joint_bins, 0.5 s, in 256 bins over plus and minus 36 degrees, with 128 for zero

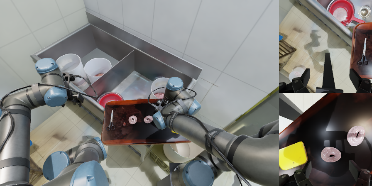R joints -53 -84 -137 -51 92 248, 348 -198 66, -7 3 -100, 52 86 -1, 85. L joints -60 -62 -130 -79 92 25, 306 337 199, 0 0 -100, 10 -100 0, 88. Camera -85 -48 939, 56 2 -83, 6 -100 2

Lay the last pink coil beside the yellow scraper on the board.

95 170 145 68 126 95 255 128 128 128 128 128 128 255
